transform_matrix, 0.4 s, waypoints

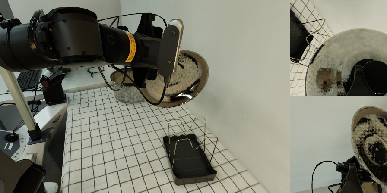R 362 -241 401, 78 53 -34, -23 -26 -94, 54. L 447 -118 303, 51 -78 -36, 34 -20 92, 36. Camera 200 -592 534, 28 79 -54, 94 -33 0
right matrix: 0.588 -0.229 0.776 0.362 -0.804 -0.265 0.532 -0.241 0.083 -0.937 -0.340 0.401; gripper: 0.054
left matrix: 0.791 0.344 0.507 0.447 0.589 -0.199 -0.783 -0.118 -0.168 0.918 -0.360 0.303; gripper: 0.036

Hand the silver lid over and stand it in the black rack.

right matrix: 0.574 -0.227 0.787 0.451 -0.814 -0.264 0.517 -0.216 0.090 -0.938 -0.336 0.393; gripper: 0.044
left matrix: 0.791 0.345 0.506 0.447 0.588 -0.198 -0.784 -0.118 -0.170 0.918 -0.359 0.303; gripper: 0.000
